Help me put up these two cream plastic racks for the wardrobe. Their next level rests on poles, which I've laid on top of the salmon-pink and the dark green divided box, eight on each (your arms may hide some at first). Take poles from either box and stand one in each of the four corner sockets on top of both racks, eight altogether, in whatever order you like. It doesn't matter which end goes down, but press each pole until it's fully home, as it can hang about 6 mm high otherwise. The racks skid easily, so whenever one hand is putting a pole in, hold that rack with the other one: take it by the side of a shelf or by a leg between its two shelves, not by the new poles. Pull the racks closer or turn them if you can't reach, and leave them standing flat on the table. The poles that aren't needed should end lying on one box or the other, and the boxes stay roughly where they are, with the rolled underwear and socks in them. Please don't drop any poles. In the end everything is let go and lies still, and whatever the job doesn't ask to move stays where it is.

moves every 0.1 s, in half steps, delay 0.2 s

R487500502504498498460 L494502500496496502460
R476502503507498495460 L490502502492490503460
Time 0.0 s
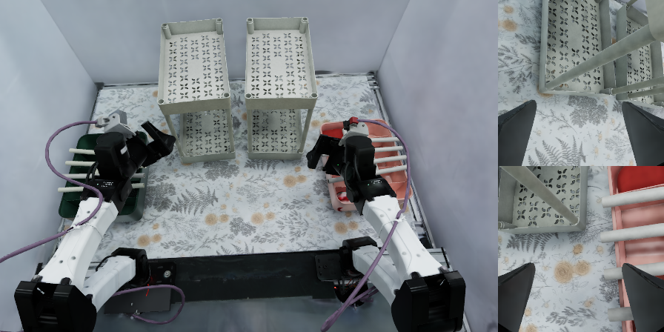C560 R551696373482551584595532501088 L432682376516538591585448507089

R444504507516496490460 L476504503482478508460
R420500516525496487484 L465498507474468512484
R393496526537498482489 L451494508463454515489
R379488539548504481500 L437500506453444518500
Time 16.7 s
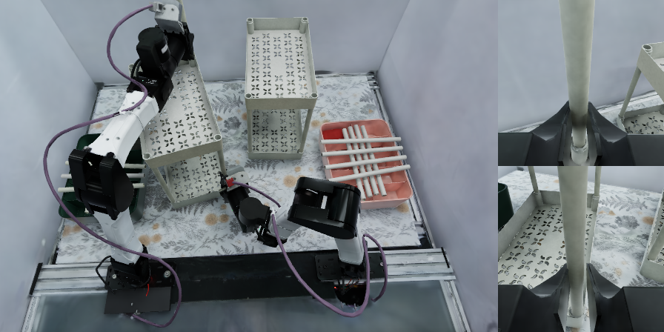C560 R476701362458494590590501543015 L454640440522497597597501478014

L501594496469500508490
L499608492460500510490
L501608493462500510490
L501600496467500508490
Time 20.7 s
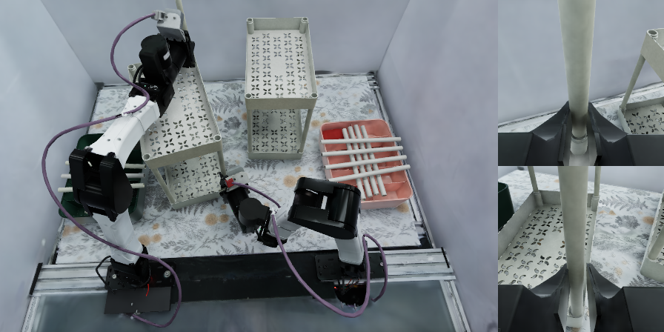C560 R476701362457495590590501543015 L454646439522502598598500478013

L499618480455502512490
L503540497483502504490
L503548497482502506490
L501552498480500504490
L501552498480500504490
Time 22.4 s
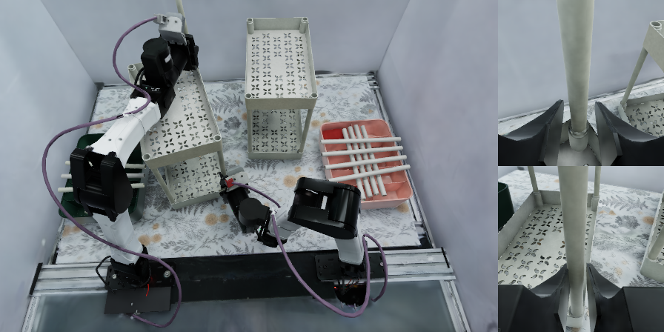C560 R476701362457495590590501543015 L454650439522504597598500478034

L503466500511502499500
L503466500511502499500
L501464490510502498500
R500502503 L497460479510500498500
L485456450507498498500
L473450421506494500500
L441446396492480501500
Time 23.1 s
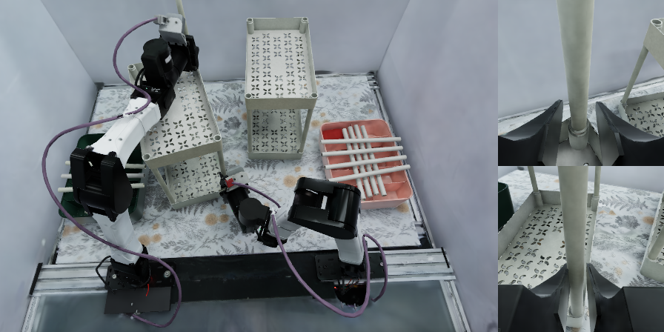C560 R476701362457495590590501543015 L454650438522504597598500478034

L415442387482468503500
L388454388467452501500
L373482390453442499500
L362506399443436496500
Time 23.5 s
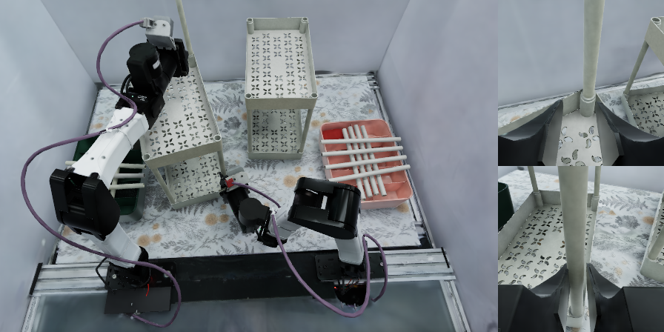C560 R476701362457495590590501543015 L445641422513508599599501487034

L357518403437432493500
L359532397435430489500
L369542392435430486500
L382568398435430481500
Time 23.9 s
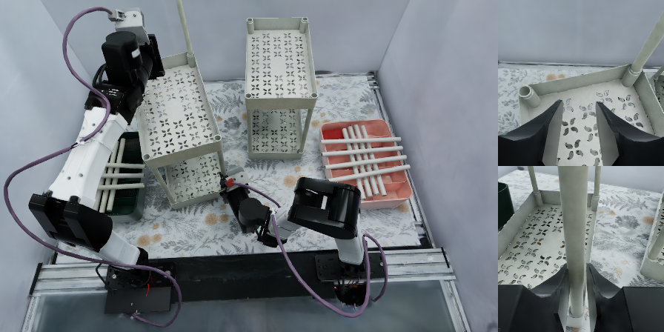C560 R476701362457495590590501543015 L427636410485529594599498516034

L391590400430430477500
L403604401433430471500
L415602400437430469500
L430606397442432466500
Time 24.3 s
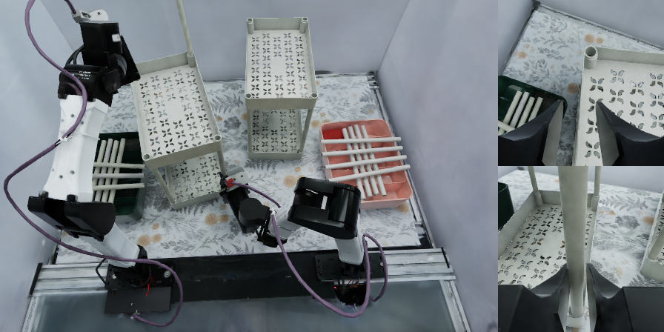C560 R476701362457495590590501543015 L411642400463555575588496547034

L440606401448432463500
L452610406452432458500
L464610413458432453500
L479616424462434449500
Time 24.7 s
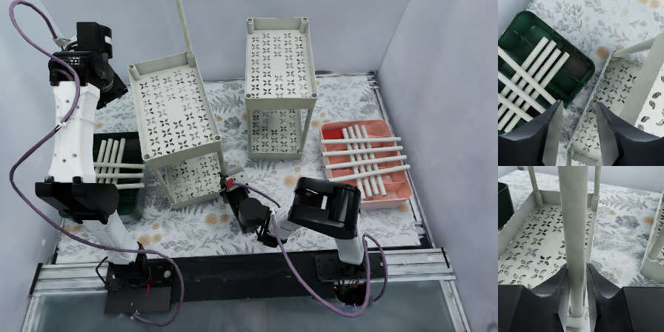C560 R476701362457495590590501543015 L400657389455577545569498573034

L491622428465434446500
L498622438470436443500
L503620447474436441500
R500502503 L508614454482440442500
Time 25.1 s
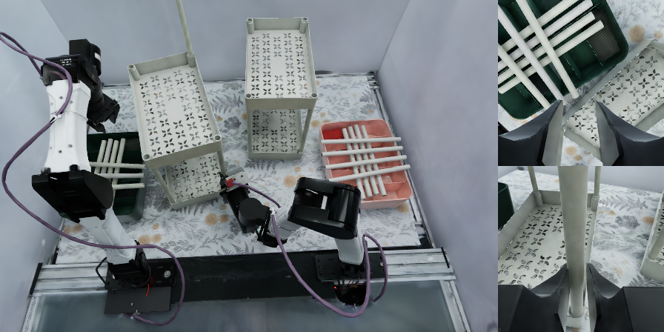C560 R476701362457495590590501543015 L395674379465592518542499591034

L510604467489444446500
L513590479495454454500
R500502503 L513574491501464462500
R500502503 L511550499507476474500
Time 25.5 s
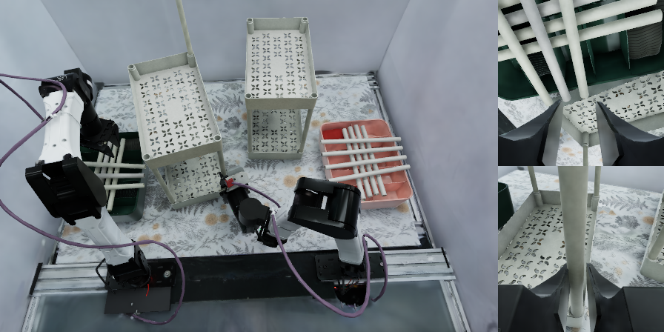C560 R476701362457495590590501543015 L394694372488599499516503599034

R500502503 L511534502507484482500
L509512502505490491500
L506496500504494495500
L504490495501494496500
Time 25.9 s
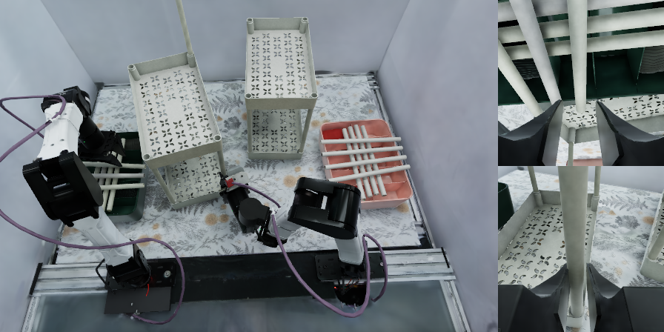C560 R476701362457495590590501543015 L395702372499600500507500600034

L504488490
L505490485498496496500
L503490487
L503490487
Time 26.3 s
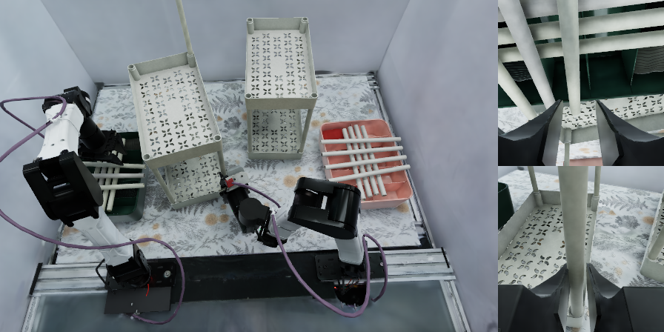C560 R476701362457495590590501543015 L395702373499600501507499600034

L505490488
L504492490
L504496490
L501500493
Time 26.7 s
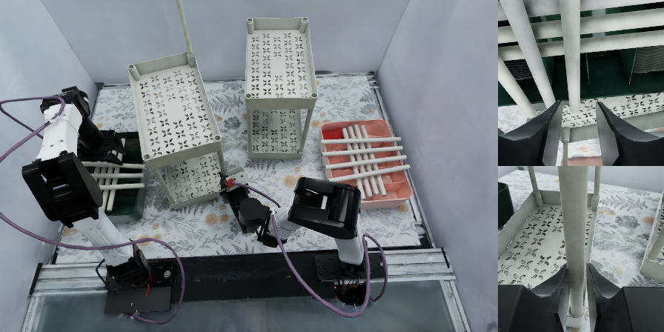C560 R476701362457495590590501543015 L395701373499600502505498600034

L501502496
hold
hold
hold
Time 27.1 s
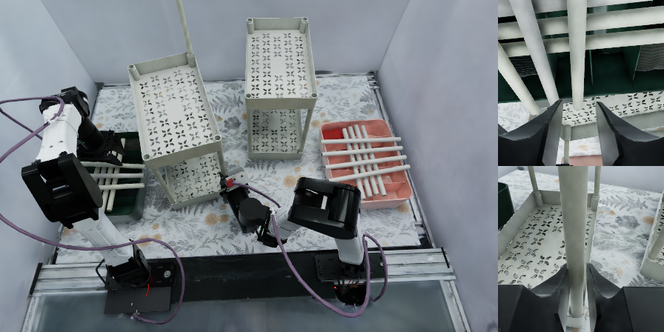C560 R476701362457495590590501543015 L395701372500600501505499600034

hold
R500502503 L506510500
L510518498
L511534499
L510544506
L505542515506502502500
L501538520507502504500
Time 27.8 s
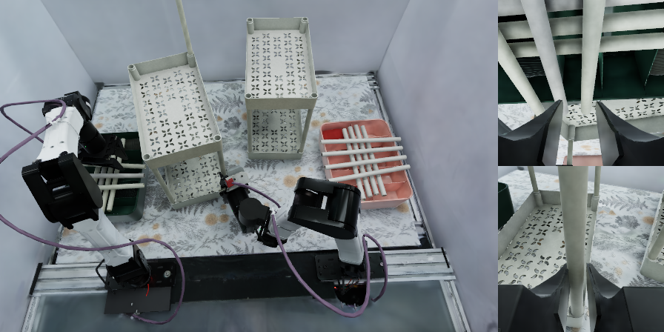C560 R476701362457495590590501543015 L397705369501600496504503600034

L500530524510502504500
L500532521507502504500
L503534515506502502500
R500502503 L501530517506502502500
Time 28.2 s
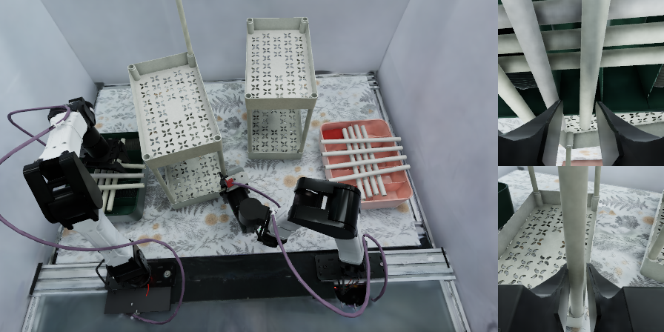C560 R476701362457495590590501543015 L397711369501600498504501600034

R500502503 L501524517506502502500
L501516517505502504500
L501506514
L502500513
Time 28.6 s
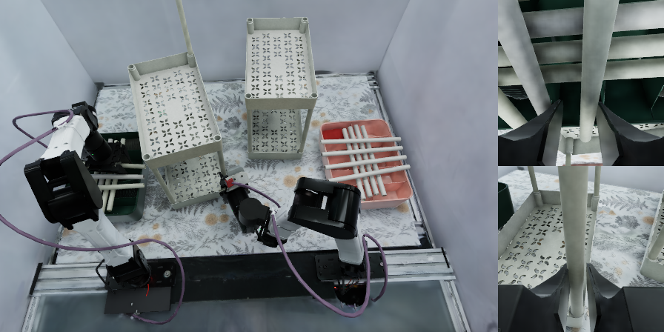C560 R476701362457495590590501543015 L397713369501600499504501600034

L502500513503502503466
L502500513503502503466
L501500514503504503479
L502500513503504503487
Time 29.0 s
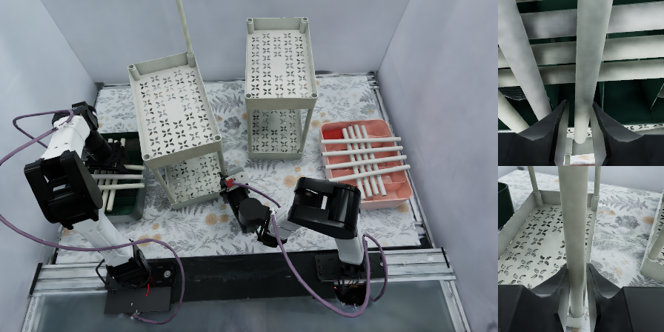C560 R476701362457495590590501543015 L397713370501600499504501600014

L502500513503504503487
L501500514503504503487
L501500514
L498500511
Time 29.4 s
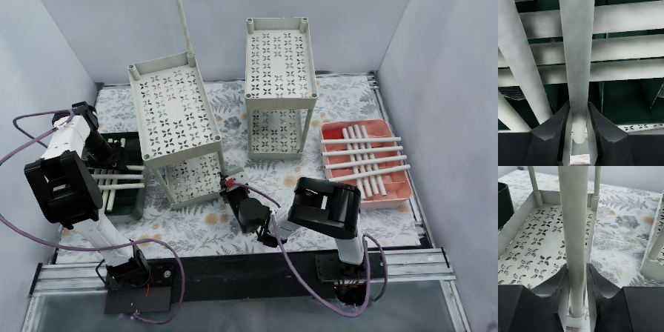C560 R476701362457495590590501543015 L397713370501600499504501600014

L496500510
L495500506
L496502505
L497504503
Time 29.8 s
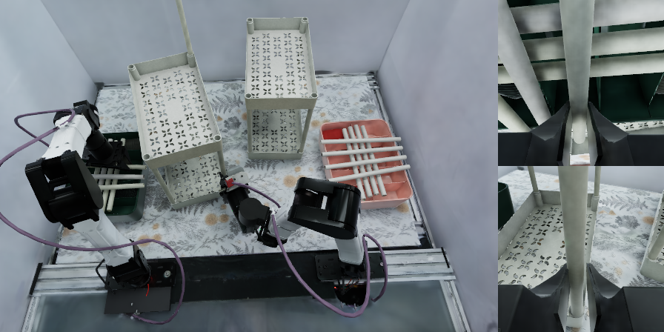C560 R476701362457495590590501543015 L397712371501600501505499600014

L497506500
L498504499
hold
hold
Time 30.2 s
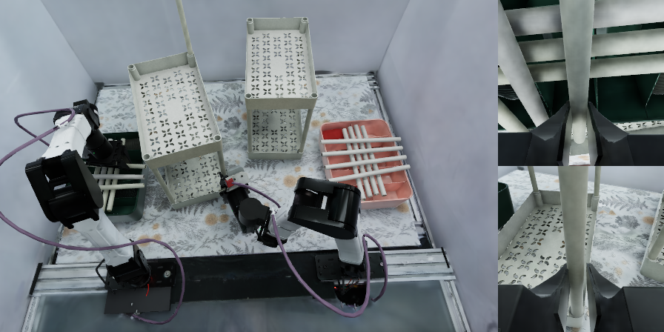C560 R476701362457495590590501543015 L397713371500600500505500600014

hold
L501488498
L501474498
L507446498500502506490
L511422494499504510490
L520394489499516523490
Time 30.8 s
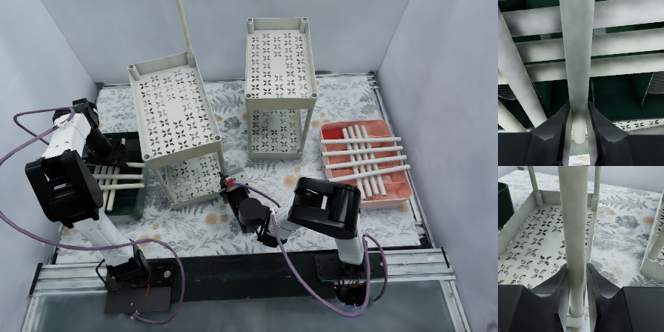C560 R476701362457495590590501543015 L397709373498600503506497600014

L523372486500528534490
L516362485505540546490
L507360482507548553490
L490370481508552558490
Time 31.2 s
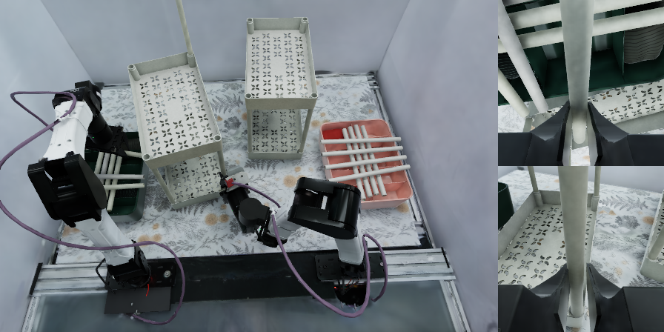C560 R476701362457495590590501543015 L401692377483598509522495597014

L476376485511552560490
L468380494517554560490
L465378501524554561490
L470376514531554559490
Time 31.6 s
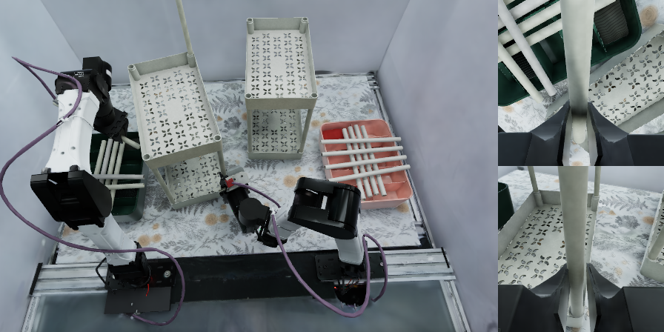C560 R476701362457495590590501543015 L401675378463590523549497587014

L474372527540556558490
L482370542549556556490
L487372549554556554490
L494378556557554550490
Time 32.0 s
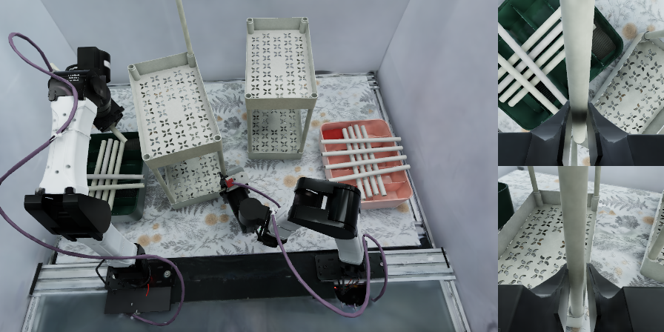C560 R476701362457495590590501543015 L400661380454576546569499572014

L498376564561554545490
L505372573565554541490
L516368577571558535490
L522362582574560530490
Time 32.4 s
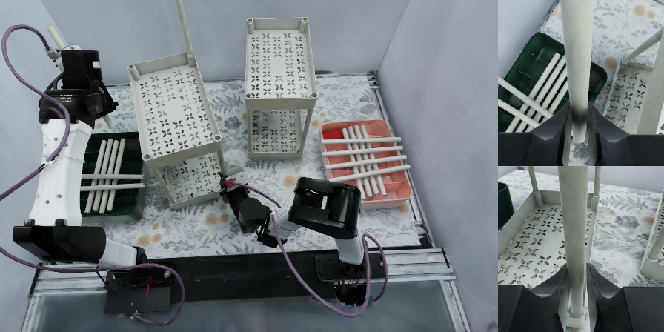C560 R476701362457495590590501543015 L400646386458550575588501548014

L526360583580562527490
L529360591580558521490
L538364599578558517490
L545384613566550512490
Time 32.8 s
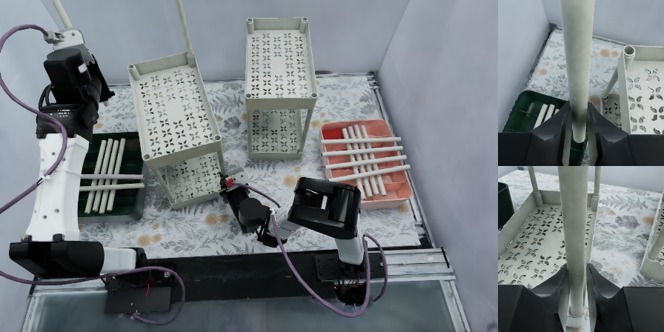C560 R476701362457495590590501543015 L402634397475523594597500526014

L547412626555542510490
R500502503 L543454619536530507490
L538468599529520506490
L532472564526514504490
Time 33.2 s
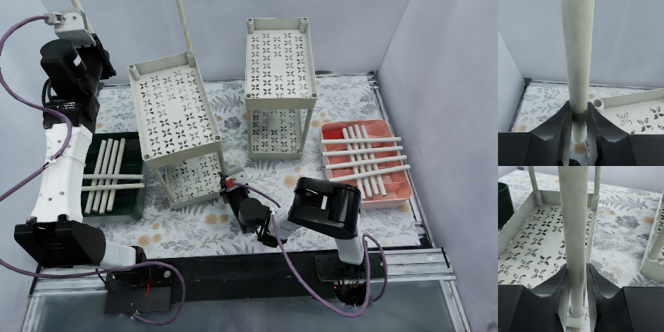C560 R476701362457495590590501543015 L406630414489508599599499511014

L531470543524512502490
L523468525521508503490
L516474519519506503490
L512478513517506502490
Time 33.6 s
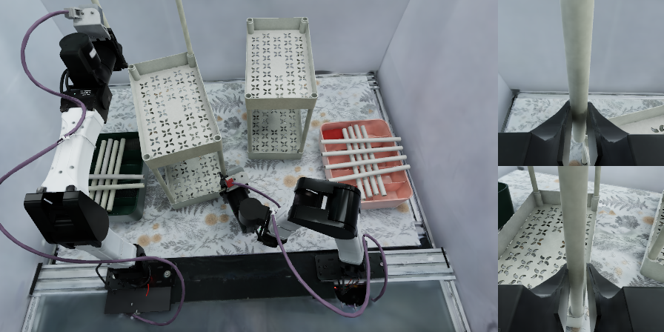C560 R476701362457495590590501543015 L409634422493507600600500507014

L508478509514506502490
L506478505513504500490
L506480505513504500490
L506480505513504500490
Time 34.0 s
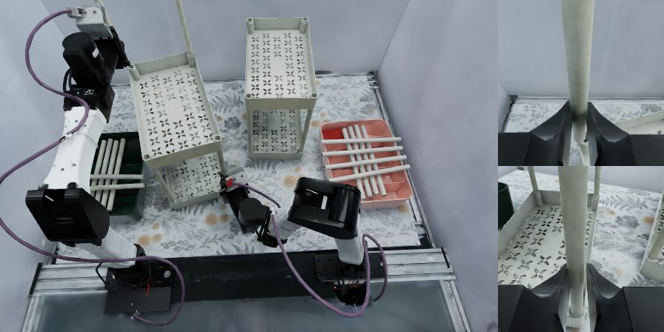C560 R476701362457495590590501543015 L410633423493505600600500507014

L506480505513504500490
L506482502510504501490
L506486502507504501490
L504490501506504500490
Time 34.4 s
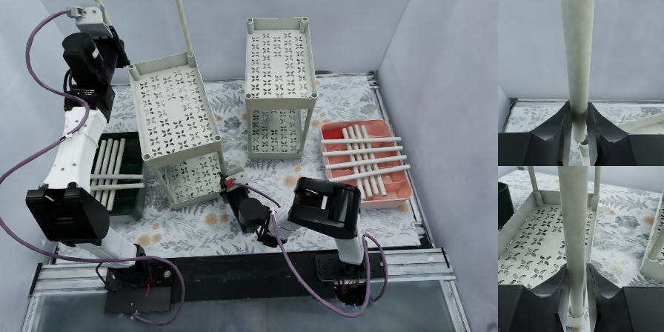C560 R476701362457495590590501543015 L410632424494502600600500506014

L503494500
hold
hold
hold
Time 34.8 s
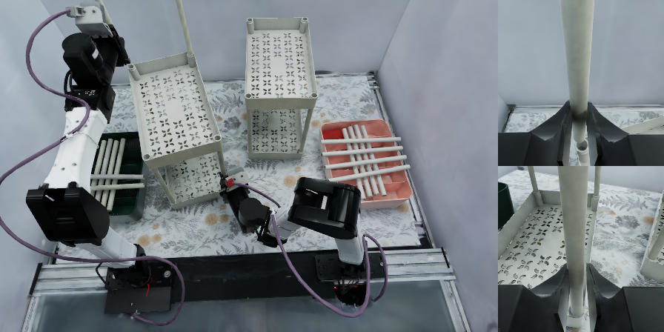C560 R476701362457495590590501543015 L411631424496499600600500504014

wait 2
L504506498497502500490
L511512496497506500490
L510522498497506500490
L505530497
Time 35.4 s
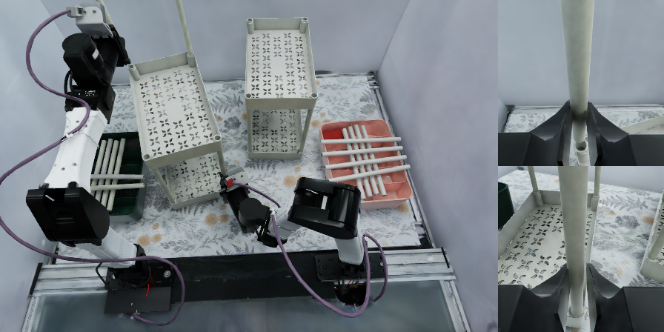C560 R476701362457495590590501543015 L411632424497500600600500503014

L503526497
L501516496
L502506494507500501490
L501508493
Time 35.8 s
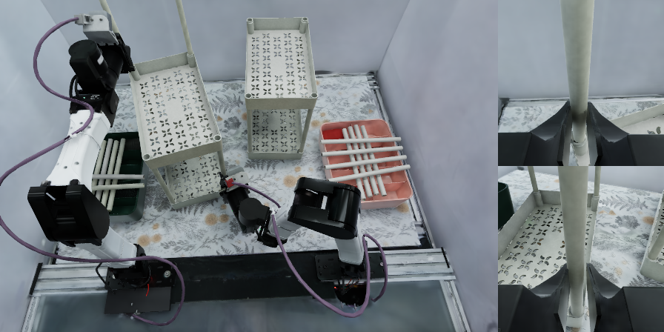C560 R476701362457495590590501543015 L412639425498503600600500502014

L501518493
L498530496
L498540499496498499490
R500502503 L497548500493498499490
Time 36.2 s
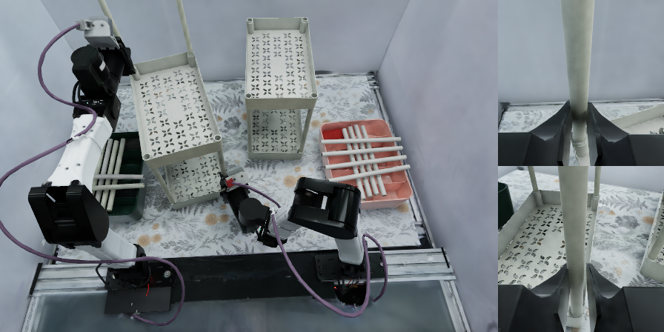C560 R476701362457495590590501543015 L412640424498499600600501502014

R502502504 L498538499493498499490
L497540500489498498490
L498546496481498497490
L498560493471498496490
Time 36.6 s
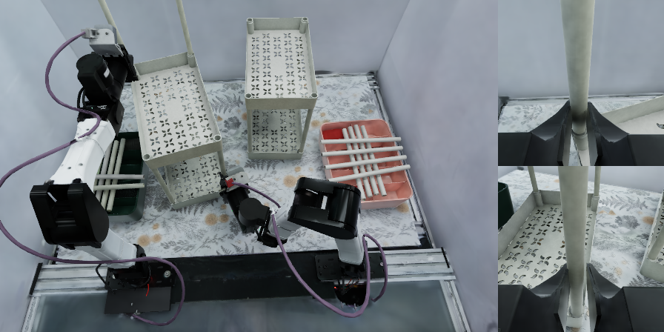C560 R476701362457495590590500543015 L412645424498501600600501502014

L498560493473498498490
L498560496476498498490
L498560496476498498490
L498558496476498498490
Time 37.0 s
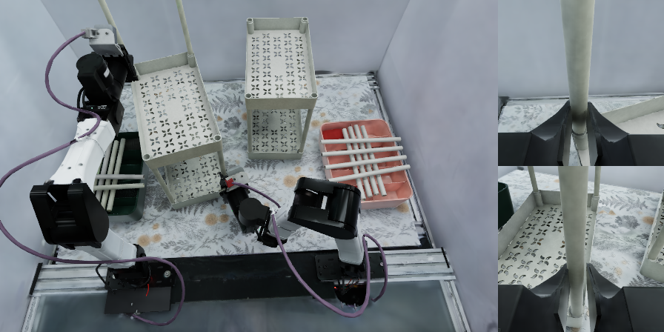C560 R476701362457495590590500543015 L412645424498501600600501502014

L498560496476498498490
L498558496476498498490
L498558496476498498490
L498558496477498499490
L498556496479498497490
L498554496479500497490
L502642486452500498490
L501732474425500496490
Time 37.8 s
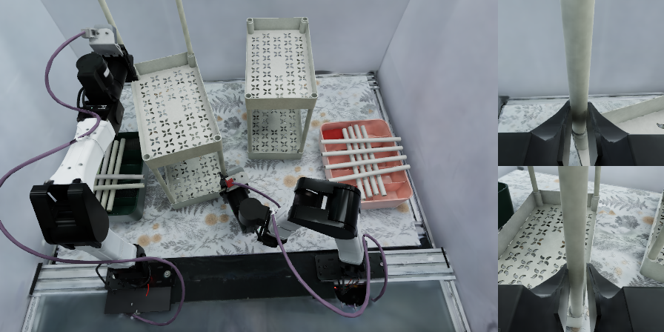C560 R476701362457495590590500543015 L411645424498502600600501502014

L503810444396500495490
L505886415366500493490
L505872406366500493490
L504864400363500493490
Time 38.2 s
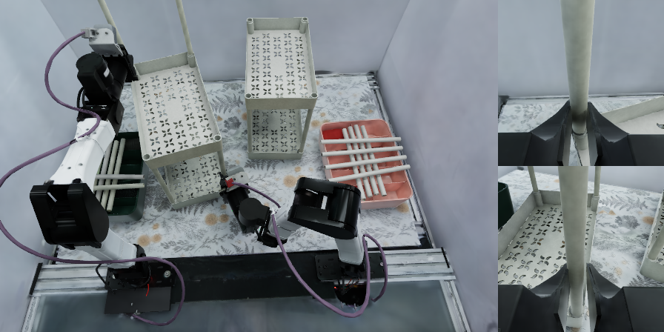C560 R476701362457495590590500543015 L411645424497501600600501503014

L504782432393500495490
L503702463425500496490
L501616477454500498490
L502530491487500500490
L501546496483500498490
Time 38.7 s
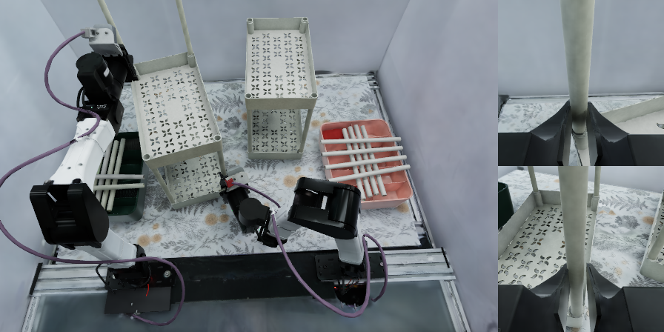C560 R476701362457495590590500543015 L411645424497502600600500503014

L501552496482500500490
L501552496482500500490
L501552496482500500490
L501552496482500500490
L501552496482500500490
L501552496482500500490
L501552496482500500490
L500524497496500499490
L501496498510500501490
L501496498510500501521
L501500498507500501521
L501500498504500501520
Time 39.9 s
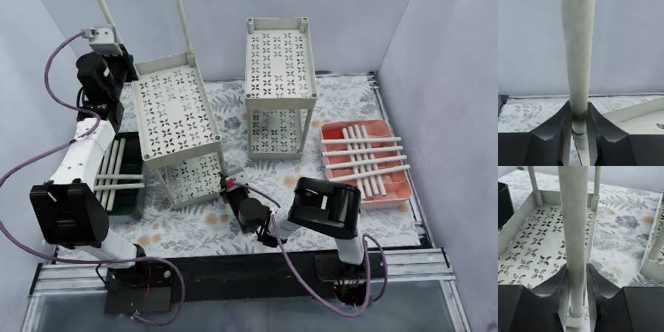C560 R476701362457495590590500543015 L411645424497501600600500503015

L501472498513500500500
L501452498518500500500
L501452498518500500500
L501454498518500500500
